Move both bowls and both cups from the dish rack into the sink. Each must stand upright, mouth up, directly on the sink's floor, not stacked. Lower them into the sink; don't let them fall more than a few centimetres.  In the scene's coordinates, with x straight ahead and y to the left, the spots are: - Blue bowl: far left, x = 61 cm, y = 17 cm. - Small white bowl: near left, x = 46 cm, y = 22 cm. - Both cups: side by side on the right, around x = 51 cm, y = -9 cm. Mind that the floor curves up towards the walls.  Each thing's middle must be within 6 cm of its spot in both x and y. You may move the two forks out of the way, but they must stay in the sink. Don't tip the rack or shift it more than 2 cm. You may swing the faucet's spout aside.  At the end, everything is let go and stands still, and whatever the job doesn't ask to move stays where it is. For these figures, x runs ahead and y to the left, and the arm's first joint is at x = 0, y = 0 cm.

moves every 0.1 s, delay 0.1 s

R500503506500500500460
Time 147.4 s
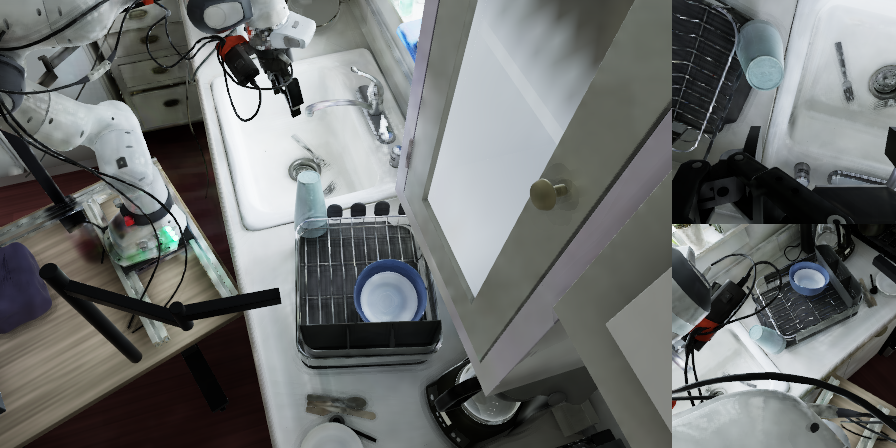C558 R469711455511599493453511587088e346653427

R500506512501499501460
R501515529502498502460
R503523544503497502460
R505534565504496503460
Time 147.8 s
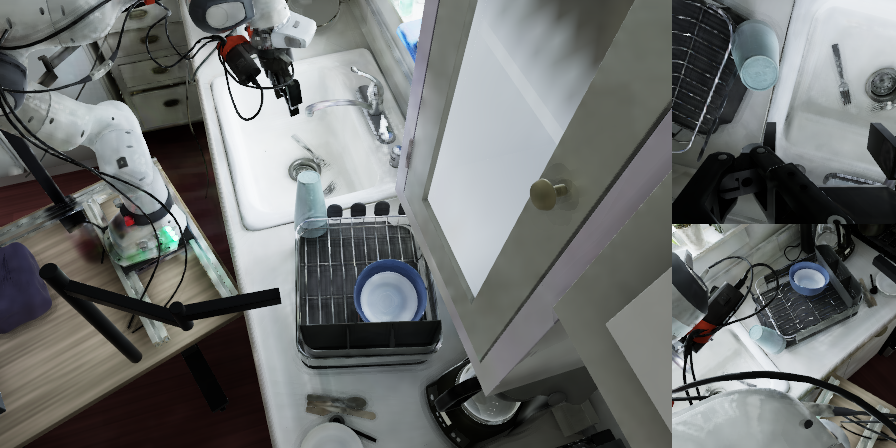C558 R469714460509599494450510586058e348652428

R506542579505496504460
R506547587505496504460
R507549590506496505461
R508549591506496505470
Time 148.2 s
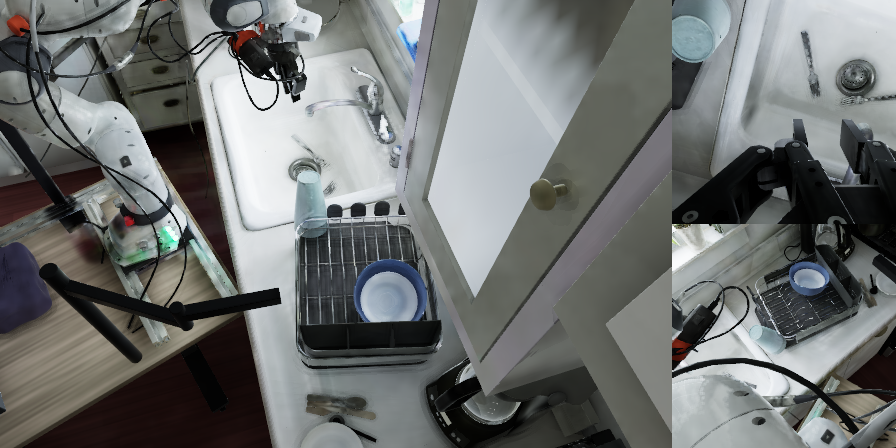C558 R470727483506600499444504583022e358649432

R509549591506496505479
R510547591506496506488
R511545593506496506500
R513546585505497505500
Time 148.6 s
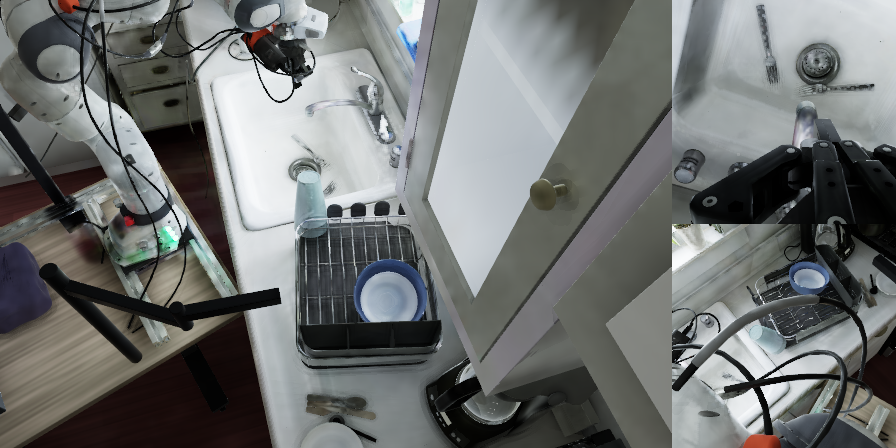C558 R471742508501600504439497579001e372647442

R516548576505497505500
R520556554504499504500
R524563536503500503500
R524558518
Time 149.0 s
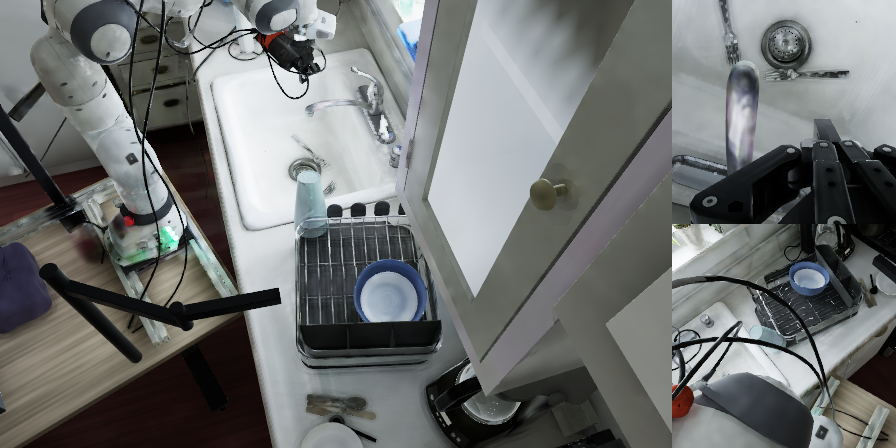C558 R474756524497600507437493577001e385648452

R522550508502499501500
R523530492503495500500
R524514479503492499500
R528502467503489499500
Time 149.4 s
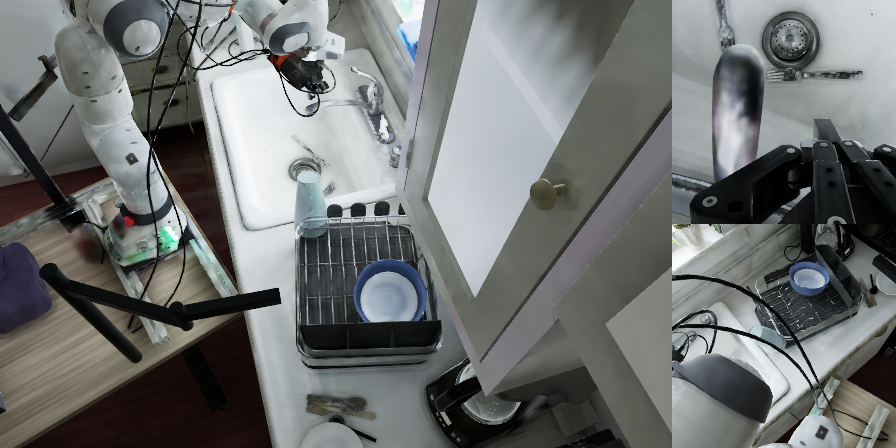C558 R479772525496600506435493576001e395651458

R530496459503487498500
R532496457503486499500
R534496457503485499500
R537496460503485499500
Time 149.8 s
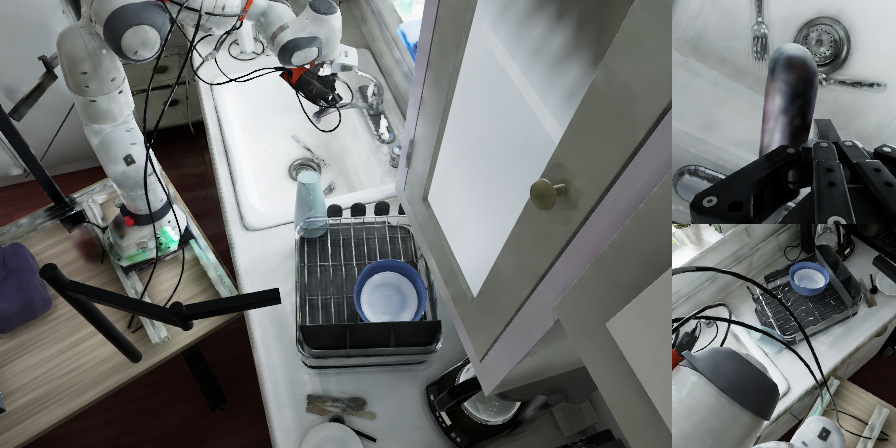C558 R488773510496600506425493566001e397652457

R541496464503485499500
R545496470503485499500
R548497475502485500500
R541498483502487501500
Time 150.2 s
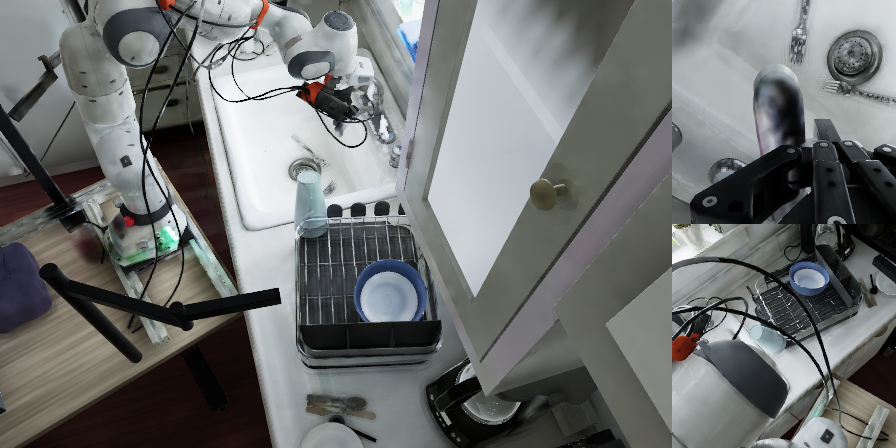C558 R499772499498600507416494554001e401653455

R534499490502490501500
R522499497502494501500
R513499501502497501500
R507497503
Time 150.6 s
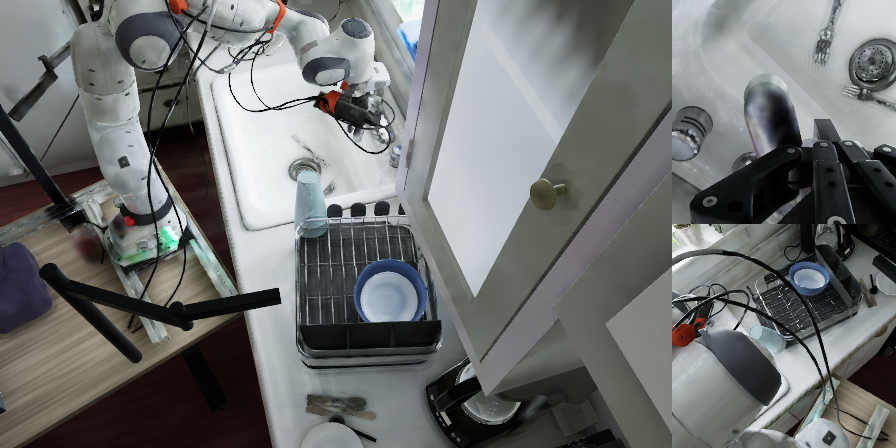C558 R506773495498600507412495548001e405655456

R505496503
R504496502
R504496502
R503497501
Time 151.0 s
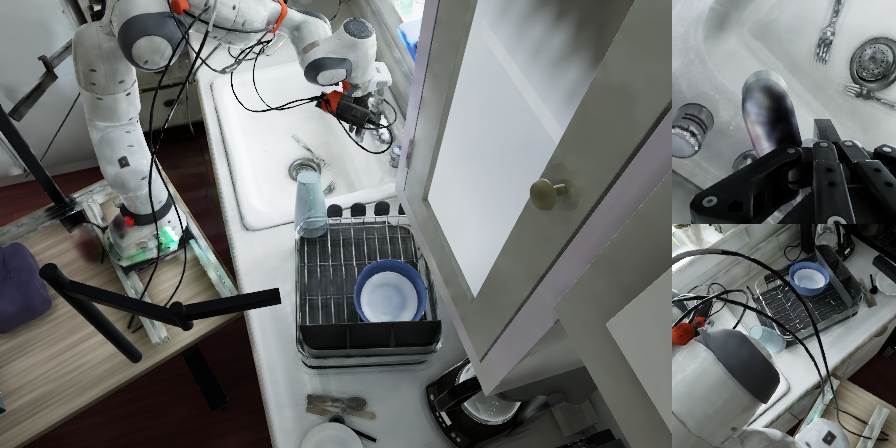C558 R507772496497600508412494547001e406655456

R503498500
hold
hold
hold
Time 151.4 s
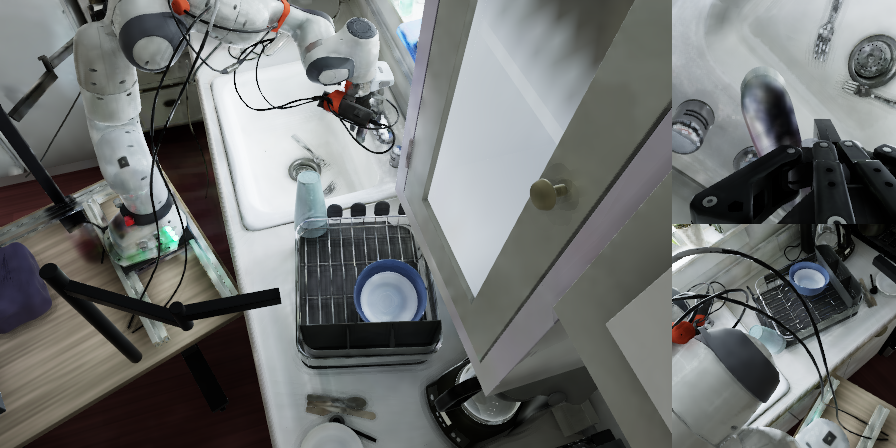C558 R508772496497600509412493547001e406655456

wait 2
R493501502
R487501503
R476509506499501499540
R465516508499502499540
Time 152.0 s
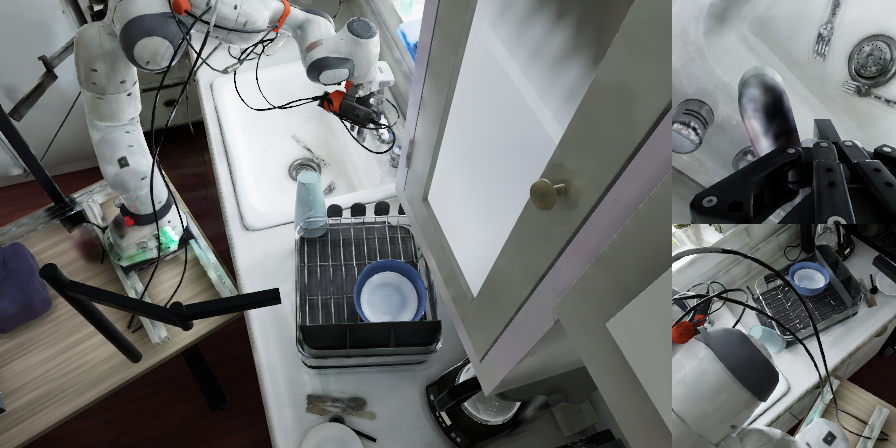C558 R507773496496600509412492546003e406655456

R461534509499506496540
R500500500500500500534
R500500500500500500525
R505495498500500500516
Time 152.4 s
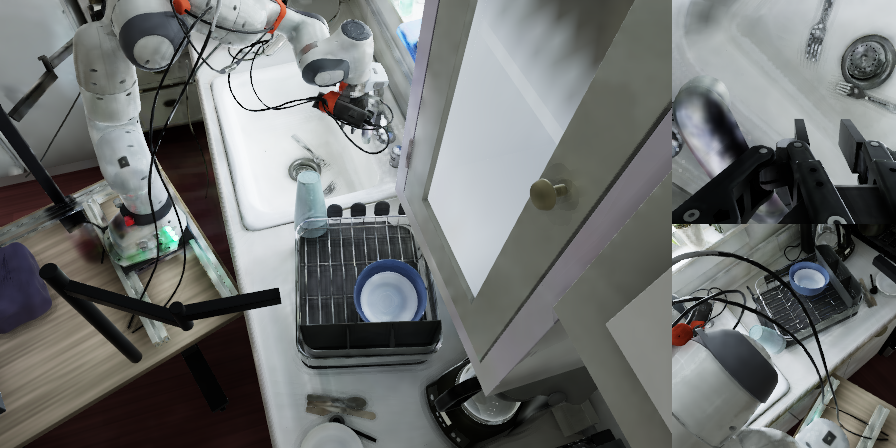C558 R504775498496600509412492546038e406655456

R505495498500500500507
R501498498
hold
hold
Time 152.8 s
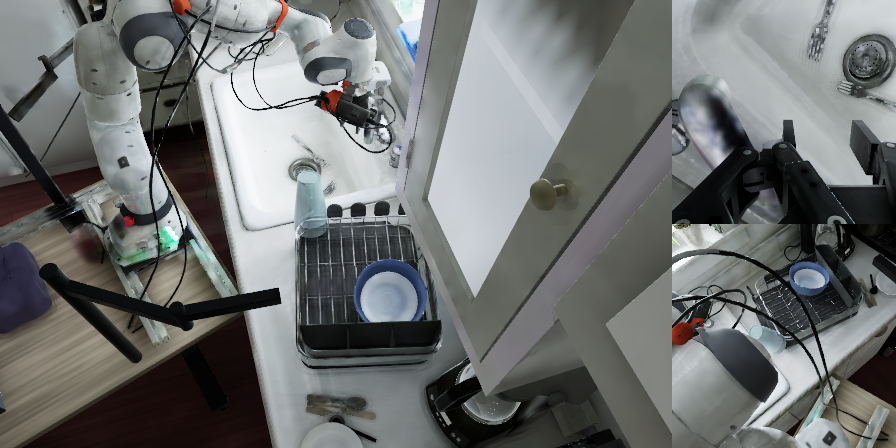C558 R506773498496600509412492546045e406655456

hold
R495500500500501499500
R489500501
R475505502499505497500
R461510504499508495500
R455526507498510493500
R453540507498510491500
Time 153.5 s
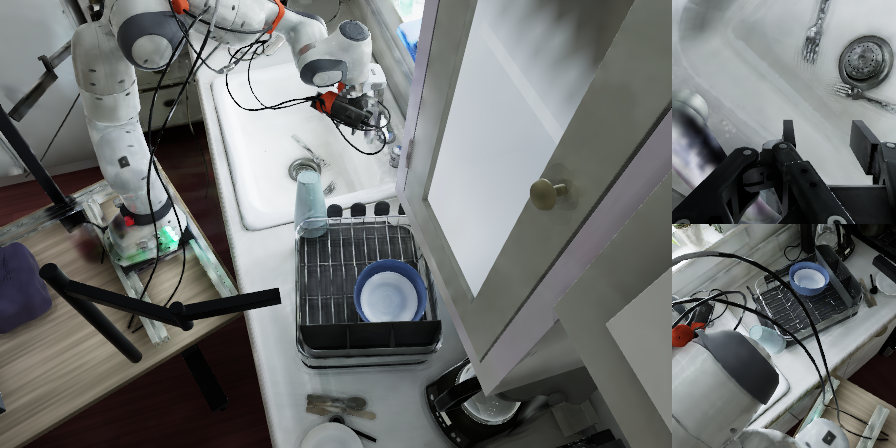C558 R500777499497600509414493550045e405655457

R458560506497511491500
R463574506497511490500
R474585505497511491500
R483592507497510491500
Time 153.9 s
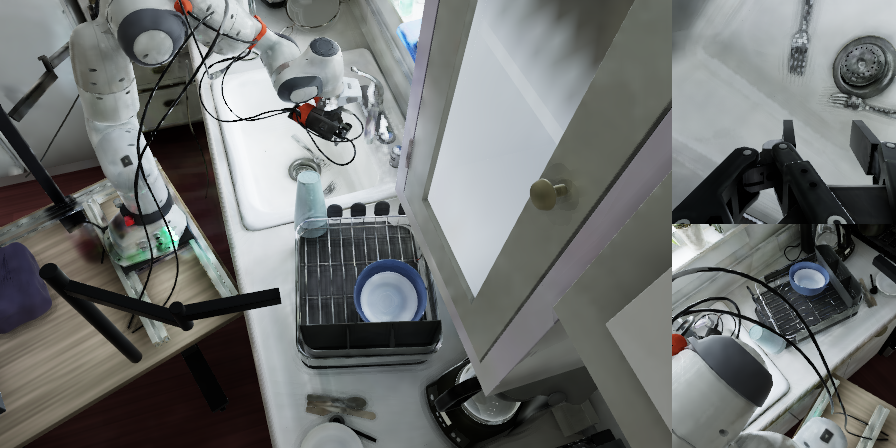C558 R489796501504600506419500559045e407657461

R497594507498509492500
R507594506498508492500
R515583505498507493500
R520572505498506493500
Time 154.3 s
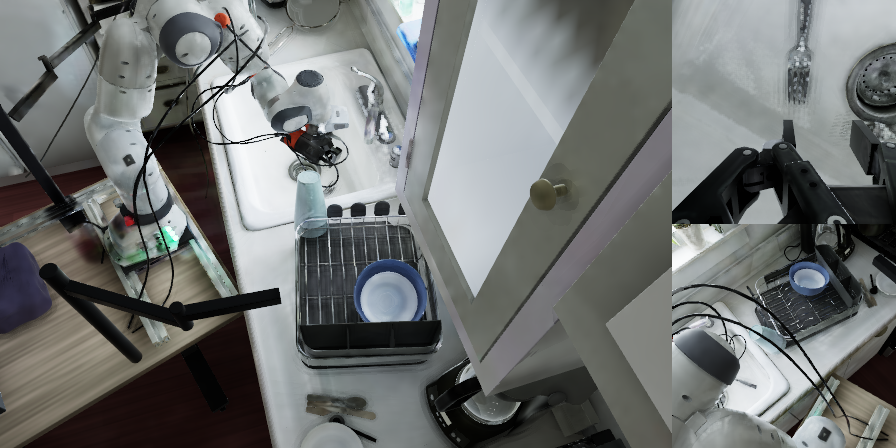C558 R488823501509600503425505566045e419668470

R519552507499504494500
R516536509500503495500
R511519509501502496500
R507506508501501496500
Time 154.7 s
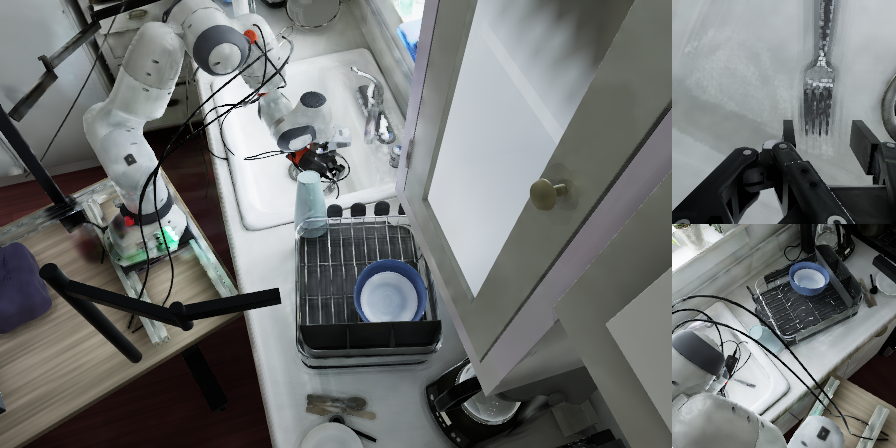C558 R492838501511599501427507568045e427679477

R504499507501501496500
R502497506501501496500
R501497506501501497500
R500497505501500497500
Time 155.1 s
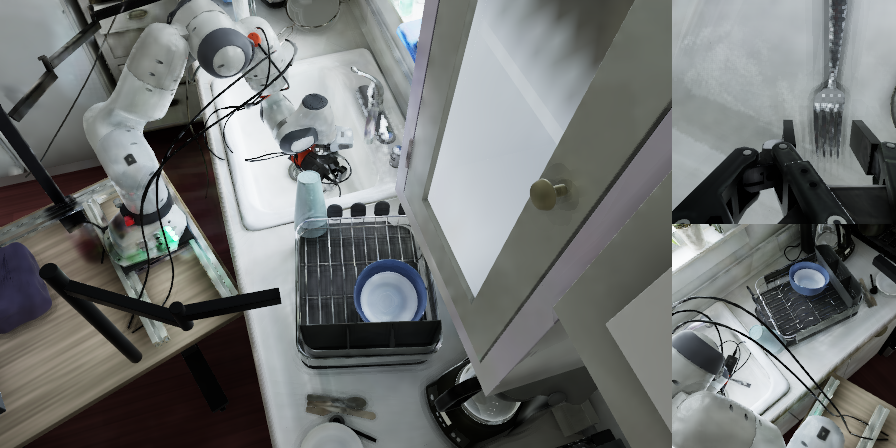C558 R493838502512599502428508569045e429681478

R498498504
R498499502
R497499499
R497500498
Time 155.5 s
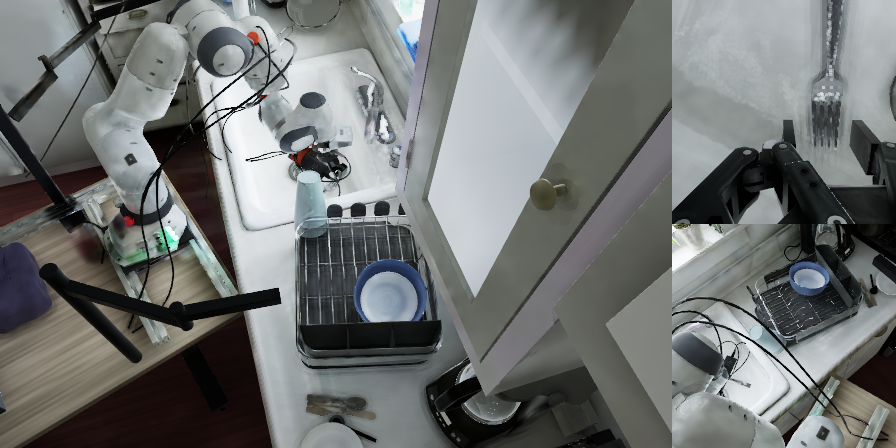C558 R493838504515599502428509569045e428681479

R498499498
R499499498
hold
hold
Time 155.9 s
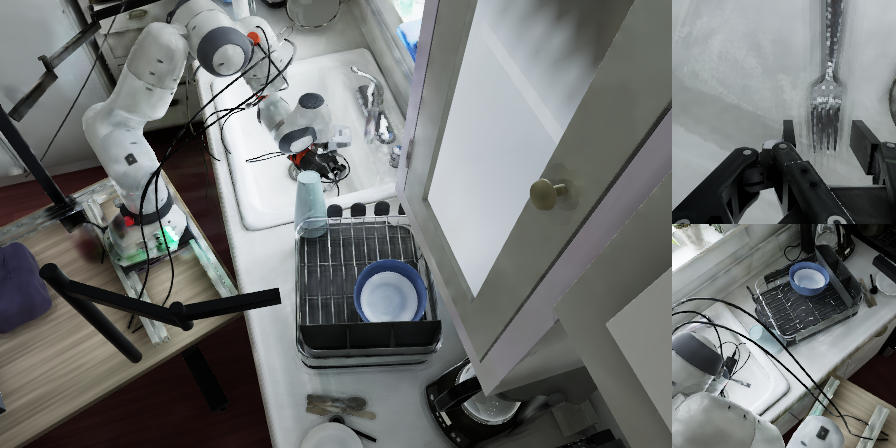C558 R493838503515599502428509569045e428681479

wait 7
R501501504
R502504507
R506512515
R510518523
R512527523499499501500
R511534520
R509536513
R508534509
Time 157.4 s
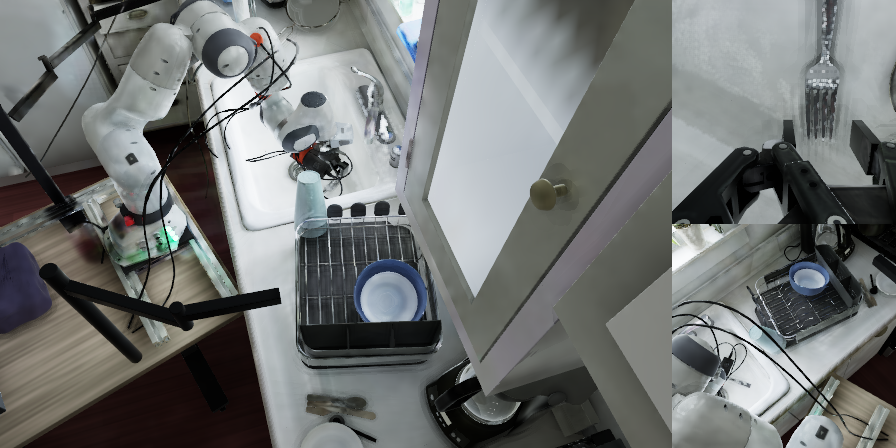C558 R495842508516599502427510568045e430685482

R507526506
R506518506
R505512506
R504509506
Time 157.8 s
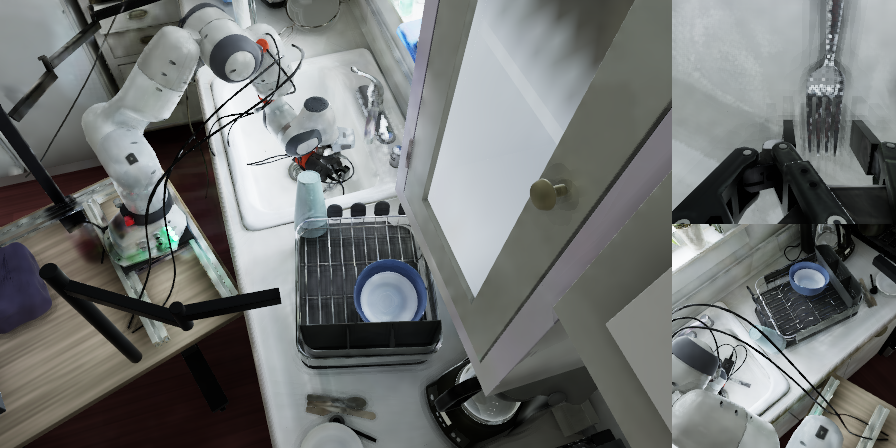C558 R496846508515599502427510567045e432690483

R503508505500501501460
R502508504500501501460
R501507503500501501460
R500505501500501501467
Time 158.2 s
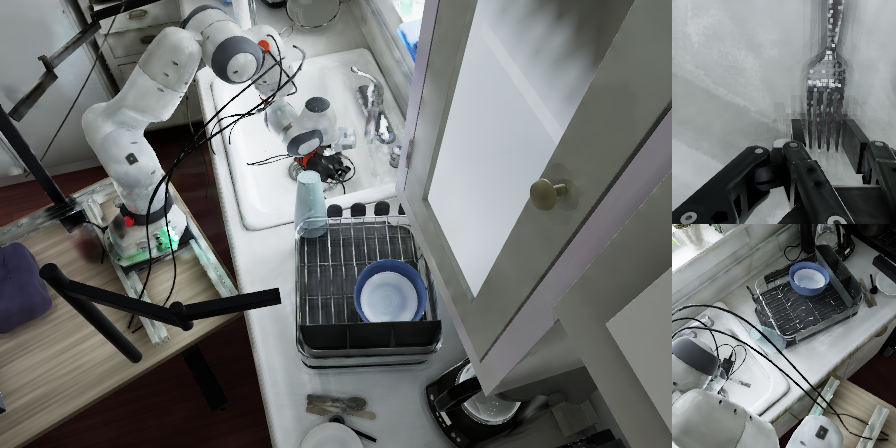C558 R497848510515599502427510568024e432691484

R500502500500501501476
R499502500500500500477
R499502500500500500477
R499502499
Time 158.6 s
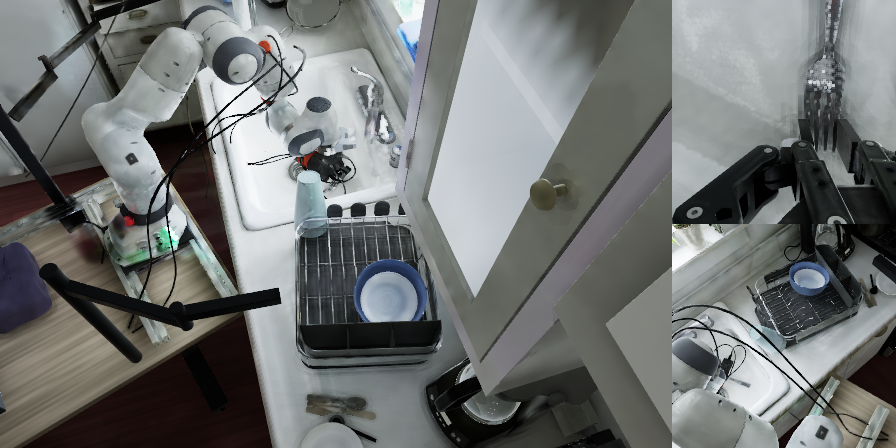C558 R497848510515599502427510568024e432691484

R499502499
R499502499
hold
R498496499
R497491499
R487488497500497500490
R477485495500495500490
R460484492500491500490
R446483489500487499490
R445484487500486499490
R449486487500486499490
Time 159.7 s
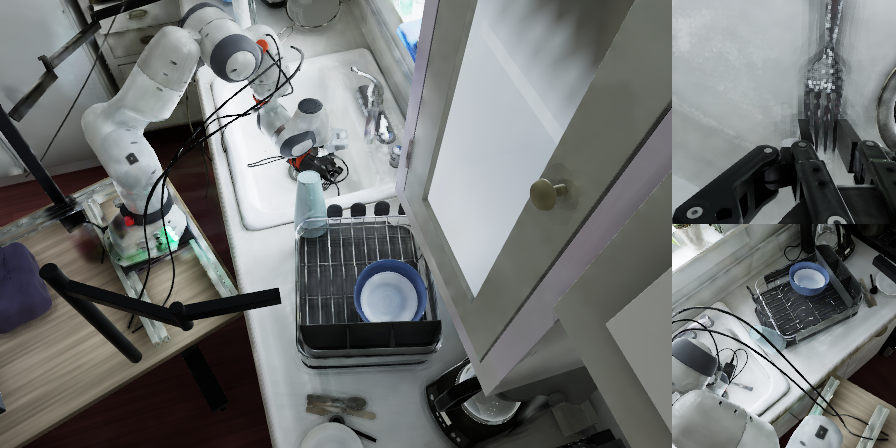C558 R487849509514599503423509563024e431689484

R464491489500489499490
R478495492500492499490
R488495494500495499490
R491495494500496499490
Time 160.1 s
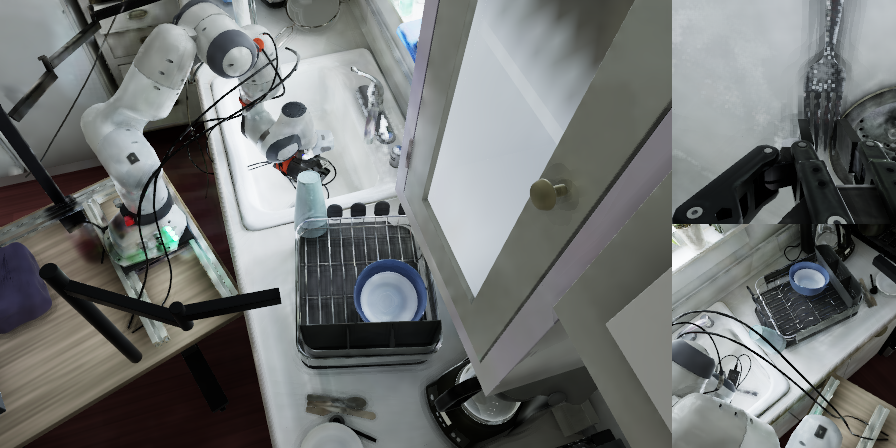C558 R479849508514599504419509558024e429687484

R492495495500496499490
R492495495500496500490
R492495495500496500521
R492495495500496500521
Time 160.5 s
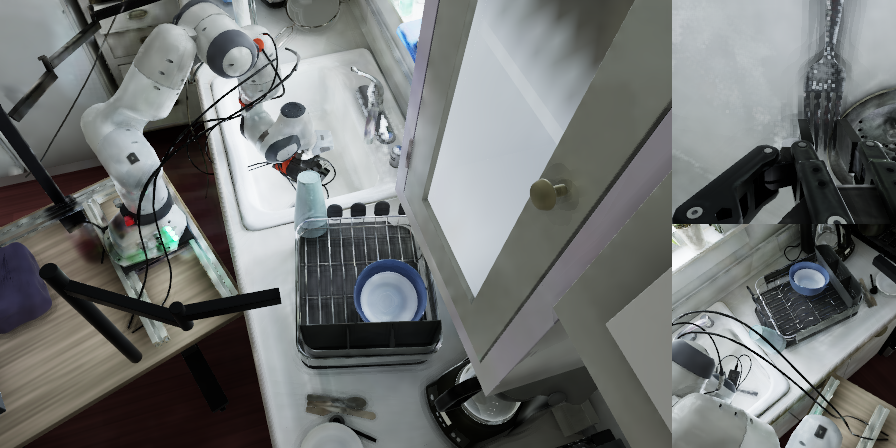C558 R479849508514599504419509558024e429687484

R493495495500497500521
R497493497500498499514
R503492500501499499505
R505491501
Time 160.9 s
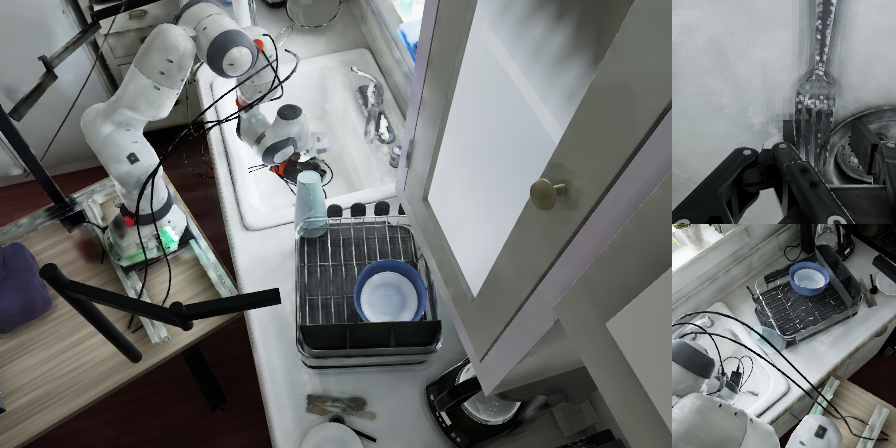C558 R476849506513599504417509555045e429687484

R505493501
R503495500
hold
hold
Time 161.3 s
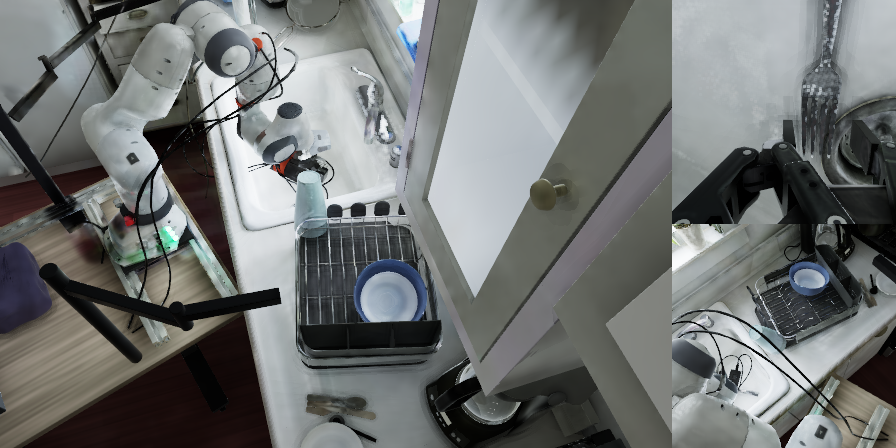C558 R478847507514599505417509555045e429686483

R499502500
R499502500
R500502501
R500502501
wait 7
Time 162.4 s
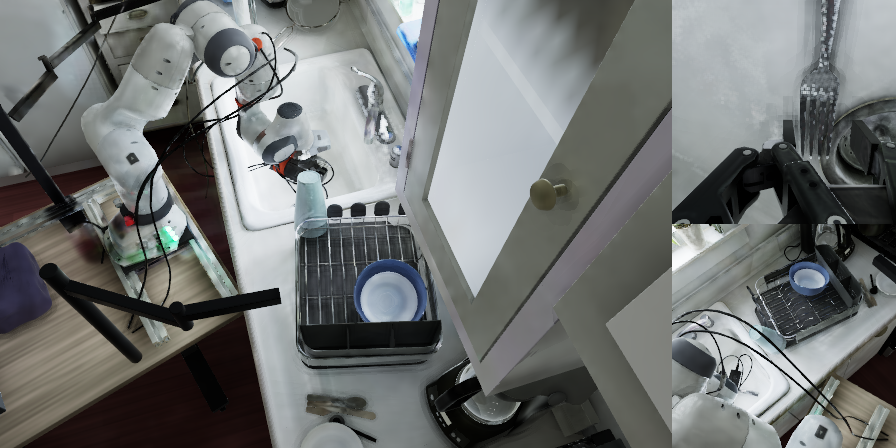C558 R477847507514599505417509555045e429686483

hold
hold
hold
hold
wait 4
